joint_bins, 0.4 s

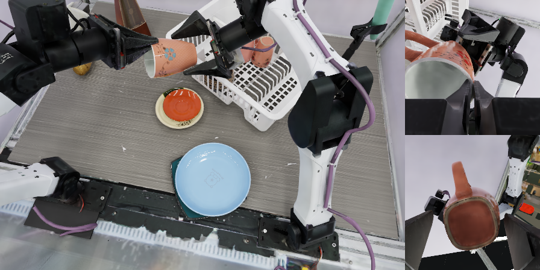R joints 28 123 122 -75 -59 88, 308 50 267, -30 82 -49, -84 -47 -26, 89. L joints -24 55 57 -22 10 -91, 276 111 323, 77 -54 -34, 32 -13 94, 5. Camera -98 -68 715, 43 8 -90, 19 -98 1

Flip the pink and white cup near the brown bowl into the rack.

128 127 126 129 128 129 255 128 128 127 129 130 128 0
